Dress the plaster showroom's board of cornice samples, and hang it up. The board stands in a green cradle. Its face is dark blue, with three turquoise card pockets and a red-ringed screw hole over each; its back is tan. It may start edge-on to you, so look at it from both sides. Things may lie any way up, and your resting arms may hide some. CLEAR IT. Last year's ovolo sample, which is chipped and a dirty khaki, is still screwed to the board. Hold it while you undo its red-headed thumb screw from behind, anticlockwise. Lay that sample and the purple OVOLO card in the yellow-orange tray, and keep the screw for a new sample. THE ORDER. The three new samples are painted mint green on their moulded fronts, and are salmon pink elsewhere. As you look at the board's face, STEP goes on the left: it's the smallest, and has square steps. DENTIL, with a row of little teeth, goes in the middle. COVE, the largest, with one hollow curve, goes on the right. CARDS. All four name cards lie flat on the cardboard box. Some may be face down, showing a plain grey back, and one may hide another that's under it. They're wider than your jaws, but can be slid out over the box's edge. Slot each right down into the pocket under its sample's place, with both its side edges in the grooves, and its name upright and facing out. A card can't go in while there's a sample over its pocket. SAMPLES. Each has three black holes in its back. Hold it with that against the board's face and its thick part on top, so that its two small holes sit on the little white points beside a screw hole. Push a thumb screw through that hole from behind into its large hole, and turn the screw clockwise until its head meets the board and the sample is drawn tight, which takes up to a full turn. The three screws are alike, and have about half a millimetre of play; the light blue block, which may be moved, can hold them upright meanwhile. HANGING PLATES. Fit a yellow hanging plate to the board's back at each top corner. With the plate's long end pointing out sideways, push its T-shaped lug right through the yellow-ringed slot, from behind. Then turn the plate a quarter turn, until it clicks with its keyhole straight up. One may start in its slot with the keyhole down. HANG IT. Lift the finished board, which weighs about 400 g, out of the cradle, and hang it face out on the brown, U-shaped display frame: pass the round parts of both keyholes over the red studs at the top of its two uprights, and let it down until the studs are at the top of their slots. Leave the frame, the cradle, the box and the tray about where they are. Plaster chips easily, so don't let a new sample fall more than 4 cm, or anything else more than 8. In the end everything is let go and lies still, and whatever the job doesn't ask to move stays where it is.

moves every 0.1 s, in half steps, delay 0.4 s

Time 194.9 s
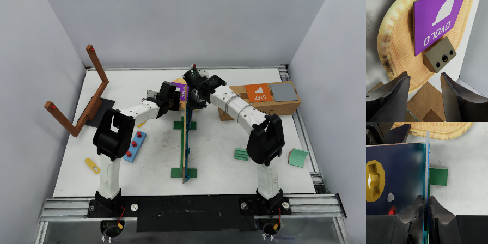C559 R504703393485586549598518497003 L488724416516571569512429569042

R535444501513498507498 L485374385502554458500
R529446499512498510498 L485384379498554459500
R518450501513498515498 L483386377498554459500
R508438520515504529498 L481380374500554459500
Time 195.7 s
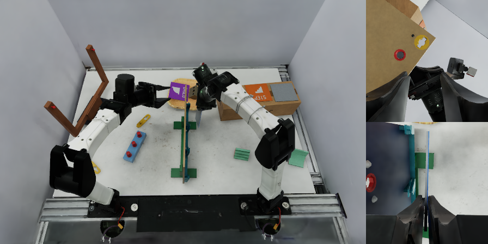C559 R513696387485588545598518497003 L478677391565546560502420559042

R545316574547526582498 L509410441506530477500
R543294575559524585498 L518448459503524484500
R544278580571526585498 L513472474498516489500
R491310568570520589498 L510482481499512494500
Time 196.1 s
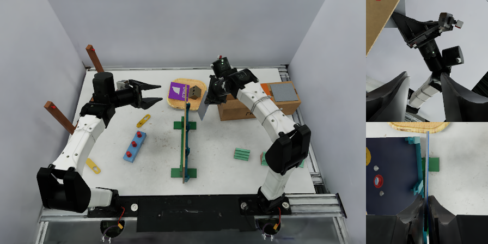C559 R521685391472582551591539488003 L473659378581530550497417556042

R442346550568512590498 L509484485503510496500
R395392515559500595498 L509484487503510496500
R371408492554490598498 L506484489503508496500
R382402459552486600498 L506486489503508496500
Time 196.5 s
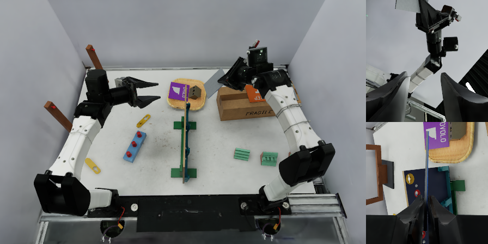C559 R533662400459556572569571484003 L473652374586524544495417556042

R399384432555484604498 L505490493502506498500
R425386402549482603498 L505496497
R444396379546480600498 L502496500
R459418386537482584498 L500502502
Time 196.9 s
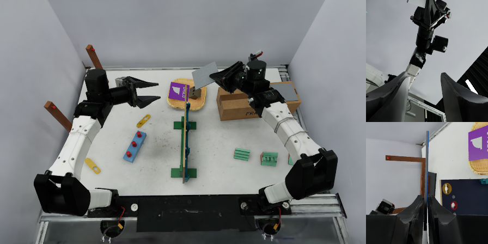C559 R522662400447530579539592492003 L474651373588523542495417555042

R470434403528486568498 L499504504
R487420442527494550498 L499506504
R502412470527500538498 L499506504
R510410488527504530498 L499506504
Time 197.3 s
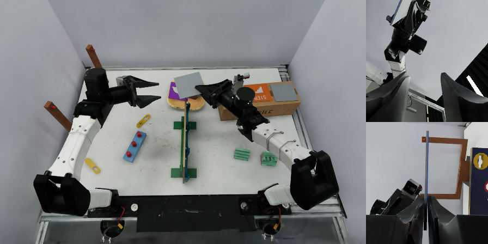C559 R509664387434503575504600500003 L474649372589522540496416555042

R512422492524504525498 L499506504
R510434492521504520498 L499506504
R509440494519504518498 L499504504
R507448493517504516498 L500504502
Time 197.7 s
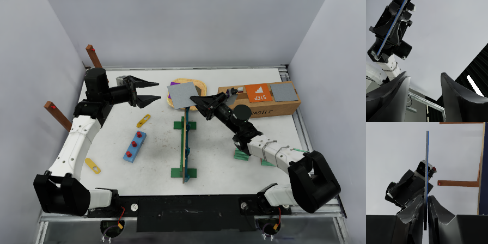C559 R504664378431490571487599501003 L474649372589522540496416555042

R505456493516502511498
R503466493513500509498
R501476494509500506498
R499486496506500503498
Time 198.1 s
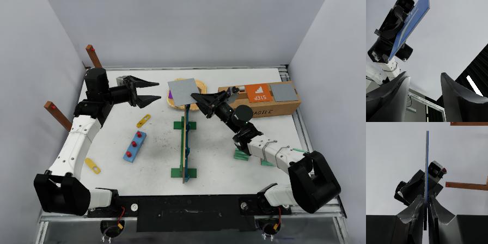C559 R505660378432484572482598505003 L474650372589522540496417555042

R498494498
hold
hold
hold
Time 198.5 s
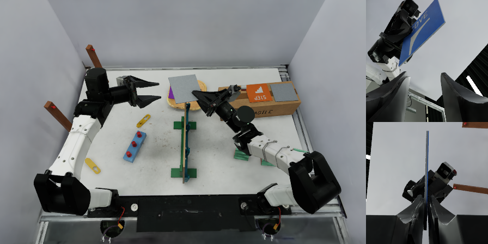C559 R506656377434477571478597511003 L474650373589522540496417555042

hold
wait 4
L508504500527510509500
L514508501555518521500
L522508504570526526500
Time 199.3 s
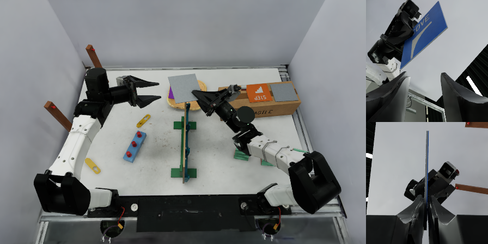C559 R506655377434476571477597512003 L474650373589522540496416555042

L525506507576528527500
L525496509577530525500
L526492505579530525500
L526486505572530520500
L528484503562528516500
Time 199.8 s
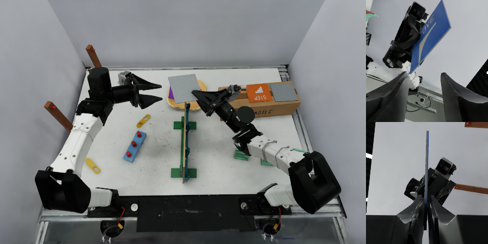C559 R506655377434476571478597511003 L476652373589523539507408538042

L518486503543520510500
L511486504527510505500
L513490505514506503500
L521490506508504500500
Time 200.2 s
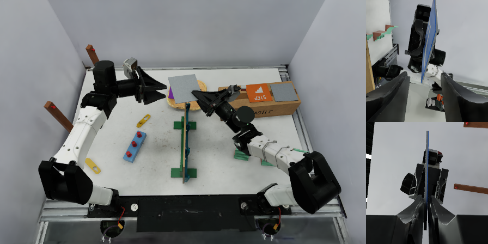C559 R506656377434477571478597511003 L480652376591521535521402504042

L531492508506504499500
L534494513
L534496515
L532494514502502498500
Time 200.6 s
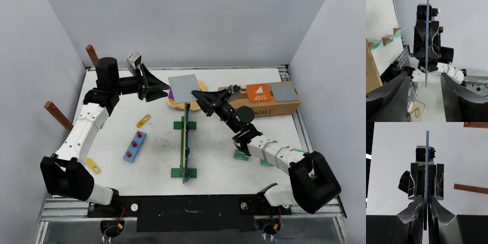C559 R506656377434477571478597511003 L482652376592521532525404491042

L522490512
L512486510
L504484509
L503482507
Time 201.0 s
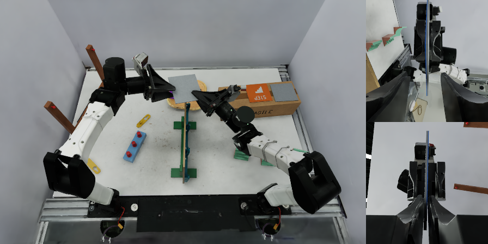C559 R506656377434477571478597511003 L487654377593521530525404489042

L503482507
L503482507
L501484506503498496460
L501492504500498498460
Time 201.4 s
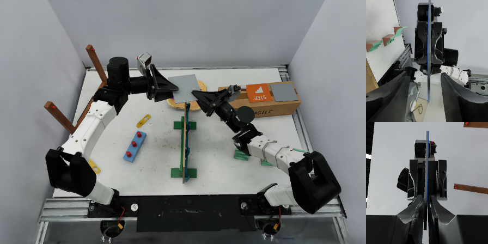C559 R506656377434477571478597511003 L489655377593522529526404489042

L502498502498498500472
hold
hold
hold
